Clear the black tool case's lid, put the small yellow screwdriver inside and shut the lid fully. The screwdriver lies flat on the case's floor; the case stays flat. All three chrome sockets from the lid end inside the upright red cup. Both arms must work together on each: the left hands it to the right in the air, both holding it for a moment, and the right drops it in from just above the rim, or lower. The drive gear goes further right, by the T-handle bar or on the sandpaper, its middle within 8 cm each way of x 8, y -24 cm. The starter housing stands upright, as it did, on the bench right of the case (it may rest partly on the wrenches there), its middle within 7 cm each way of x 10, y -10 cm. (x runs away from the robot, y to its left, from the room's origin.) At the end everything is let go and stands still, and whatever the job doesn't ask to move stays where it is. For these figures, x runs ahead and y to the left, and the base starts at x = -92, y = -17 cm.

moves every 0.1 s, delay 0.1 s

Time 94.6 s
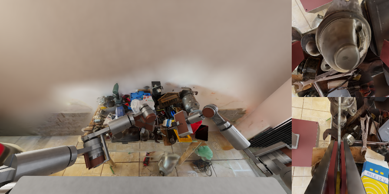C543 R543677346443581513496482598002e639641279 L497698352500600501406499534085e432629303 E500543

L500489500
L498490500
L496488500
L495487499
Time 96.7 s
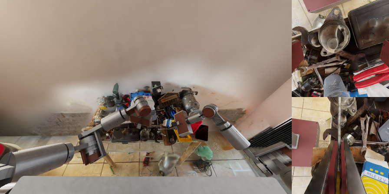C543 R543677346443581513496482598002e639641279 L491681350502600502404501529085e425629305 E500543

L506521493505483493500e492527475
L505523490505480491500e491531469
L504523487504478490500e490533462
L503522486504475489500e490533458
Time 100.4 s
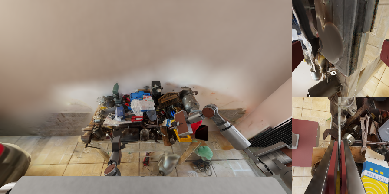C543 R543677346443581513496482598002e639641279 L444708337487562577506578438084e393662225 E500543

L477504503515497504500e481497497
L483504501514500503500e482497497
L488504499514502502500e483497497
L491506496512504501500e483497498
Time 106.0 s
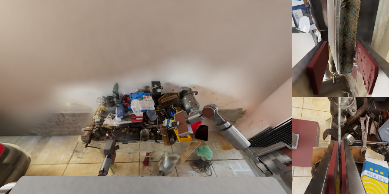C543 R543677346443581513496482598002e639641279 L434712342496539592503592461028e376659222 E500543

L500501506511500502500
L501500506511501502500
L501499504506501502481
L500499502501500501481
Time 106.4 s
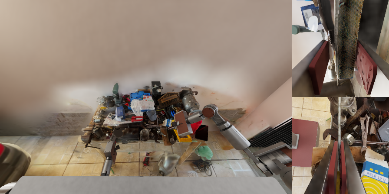C543 R543677346443581513496482598002e639641279 L434713344496524597502597476023e377659226 E500543

L499500500500500500491
L500500500500500500491
L500500500500500500491
L500495501495500500490
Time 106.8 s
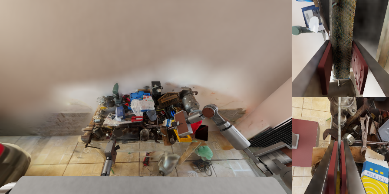C543 R543677346443581513496482598002e639641279 L434712344496523597501597477018e377660227 E500543

L500489502489500500490
L500487501487500499490
L500493500492500499490
L500493502491500499490
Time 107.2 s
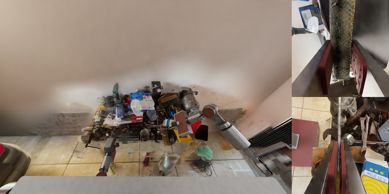C543 R543677346443581513496482598002e639641279 L434708346496536593501593464017e377659223 E500543

L500489504487500499490
L500490503487499498490
L500491504487499498490
L500490505486500499490
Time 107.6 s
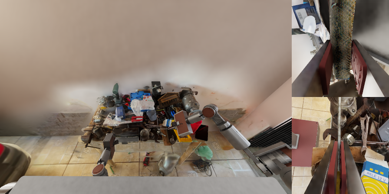C543 R543677346443581513496482598002e639641279 L433703347496551586501586449017e379660224 E500543

L500490505487500498490
L500492507488499499490
L500491509487499499490
L501491509487500498490
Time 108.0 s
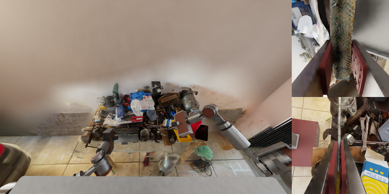C543 R543677346443581513496482598002e639641279 L433699350496567574502574433017e380660234 E500543

L501492510487500498490
L500491512487499499490
L500491512487499499490
L500493512488500499490
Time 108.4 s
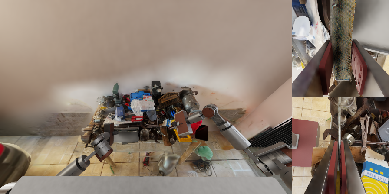C543 R543677346443581513496482598002e639641279 L433696354497580560503560420017e384660250 E500543

L500494511489500499490
L500494510489500500490
L500495509491500500490
L500497508492500499490
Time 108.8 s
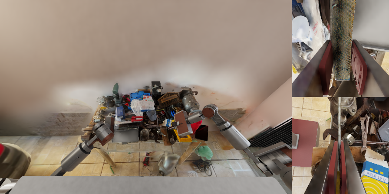C543 R543677346443581513496482598002e639641279 L433694358498589546504546411017e388657264 E500543

L500498507492500499490
L500497507493500500490
L500498506494500500490
L500498505495500500490
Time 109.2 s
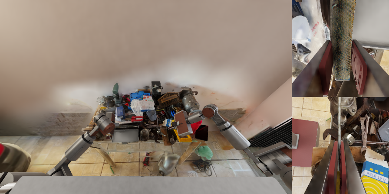C543 R543677346443581513496482598002e639641279 L433693361498593536504536407017e391654273 E500543

L500498505495500500490
L500499504496500500490
L500499503496500500490
L500500503496500500490
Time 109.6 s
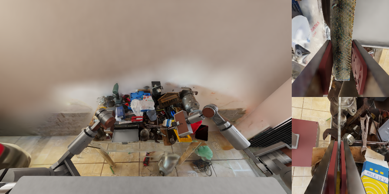C543 R543677346443581513496482598002e639641279 L433692363498596529504529405017e393652278 E500543

L500500503496500500490
L500499503497500500490
L500500503497500499490
L500500502
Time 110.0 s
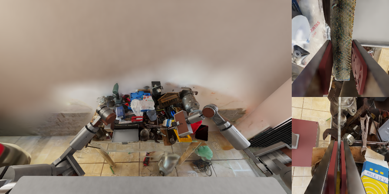C543 R543677346443581513496482598002e639641279 L433692364499597525504525403017e394650282 E500543

L500500502498501500490
L500501502497501500490
L500500502497500500490
L500500502
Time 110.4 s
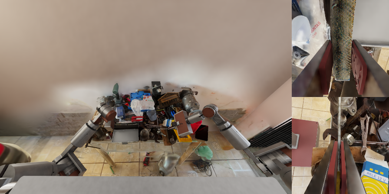C543 R543677346443581513496482598002e639641279 L433692365499598521504521402017e395649285 E500543

L500500502498500500490
L500500502497500500490
L500500502497500500490
L500500502497501500490
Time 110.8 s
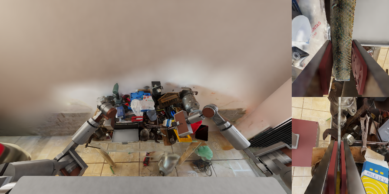C543 R543677346443581513496482598002e639641279 L433692366499598518504518402017e396647287 E500543

hold
L500500501
hold
hold
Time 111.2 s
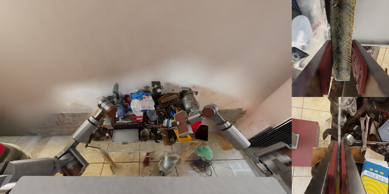C543 R543677346443581513496482598002e638642279 L433692367499599516505516401017e396646289 E500543

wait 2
R491504501500501501498e493502502
R466513504499502501498e475507507
R434522504499502500498e450512514
R405527499501501500498e430514516
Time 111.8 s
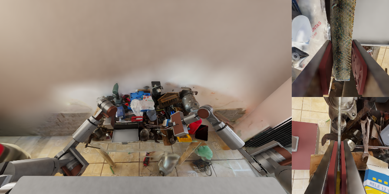C543 R534681348443581513498483599002e630643281 L433692366499599516505516401017e396646289 E500543

R385525492503501500498e417511514
R377519483505499500498e410505509
R379509476507497500498e412499504
R392500472508497501498e422494499
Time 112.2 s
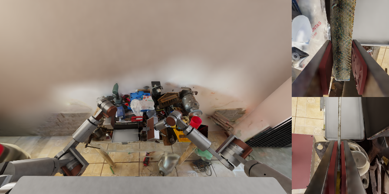C543 R487691344443580518499478598002e598647286 L433692366499599516505516401017e396646289 E500543

R415494474508497501498e439493495
R449494482506498501498e463494495
R480496492e486498498
R496499499
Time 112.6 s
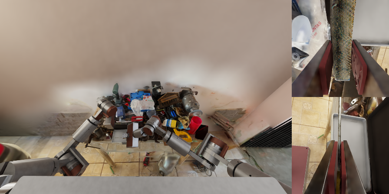C543 R458690336442578523496469595002e576645285 L433692367499599516505516401017e396646289 E500543

hold
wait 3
R500506502499500500498
R499511504
R498512504499500500498
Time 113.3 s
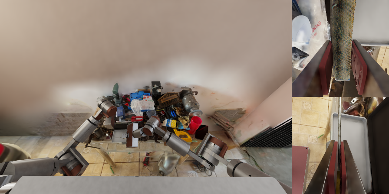C543 R457692336442578523497469595002e576645285 L433692367499599516505516401017e396646289 E500543

R498512504
R498512505499500500498
R499513505498499499498
R498513505
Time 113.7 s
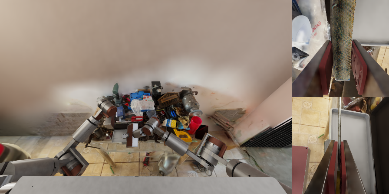C543 R457697339442578522496471596002e574645285 L433692367499599516505516401017e396646289 E500543

R498512505499500500498e492501494
R499510503e493502493
R498510502498501500498
R498512504
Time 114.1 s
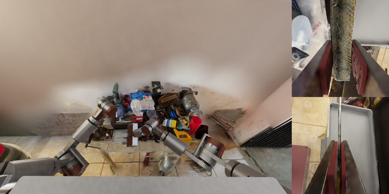C543 R456702341442579521496472596002e571644284 L433692367499599516505516401017e396646289 E500543

R498513505
R498512505499500500498
R498512505498500500498
R498511504
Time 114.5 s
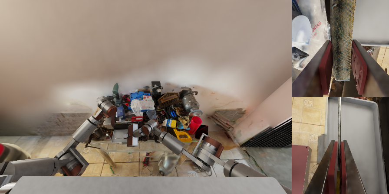C543 R456707342443579520496474596002e569644284 L433692367499599516505516401017e396646289 E500543

R498511504
R498512504499499500498
R498512504498500500498
R497512505
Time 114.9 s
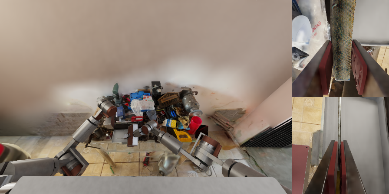C543 R455713345443580518496476597002e566642285 L433692367499599516505516401017e396646289 E500543

R498508503
R499507502
R499510502499499500498
R499511501
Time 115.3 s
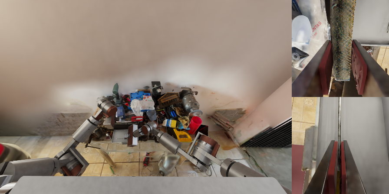C543 R455717346443580517496476597002e564641285 L433692367499599516505516401017e396646289 E500543

R499509500
R499505499
hold
R500500500500500500514
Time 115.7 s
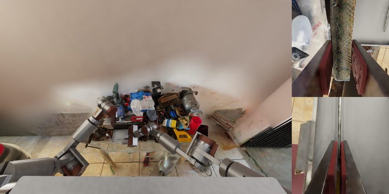C543 R455720346443580516495477597002e561640285 L433692367499599516505516401017e396646289 E500543

R500500500500500500510
hold
hold
hold
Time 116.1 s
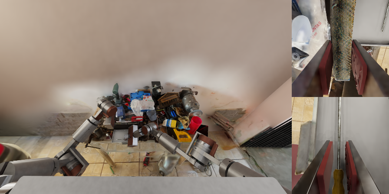C543 R455720346443580516495477597012e561640285 L433692367499599516505516401017e396646289 E500543

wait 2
R502494500501500501500
R503489499502500501500
R504491499502500500500
R504491496502500499500
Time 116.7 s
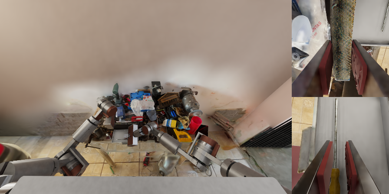C543 R455716347441579518496475597012e564641284 L433692367499599516505516401017e396646289 E500543

R504488495503500500500
R504489495
R505489495502500500500
R503493497
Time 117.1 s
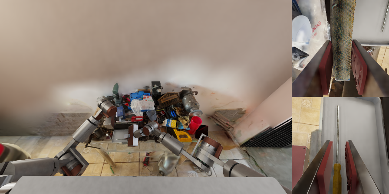C543 R456712345441578520496472596012e568644284 L433692367499599516505516401017e396646289 E500543

R504494496502500499500
R505491494503500500500
R505490493e508508491
R505490493502500500500e507507491
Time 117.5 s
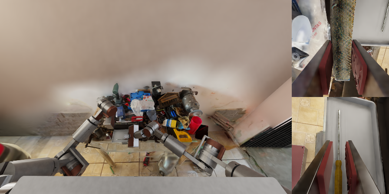C543 R457708342441578523496469595012e572646282 L433692367499599516505516401017e396646289 E500543

R505489493503500500500
R505489493
R504492495502500500500
R503491497502500500517
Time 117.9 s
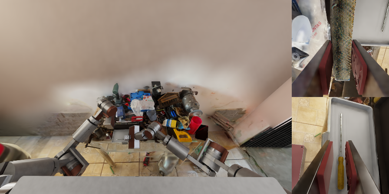C543 R459703339441577526496465594012e575648280 L433692367499599516505516401017e396646289 E500543

R503489496501500500517
R503487496501500500505
R503487497
R503487497
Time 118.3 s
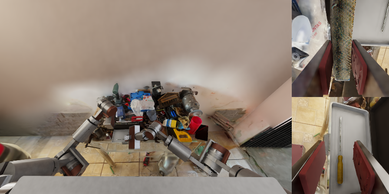C543 R460698337441576527496464593029e577649279 L433692367499599516505516401017e396646289 E500543

R503488497
R502488498500500500511
R502487498500500500511
R501487499
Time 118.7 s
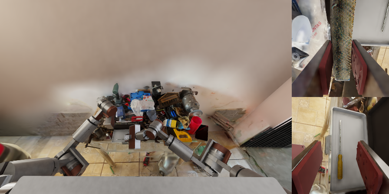C543 R461693336441576527496464593038e578649279 L433692367499599516505516401017e396646289 E500543

R501494500
hold
hold
hold
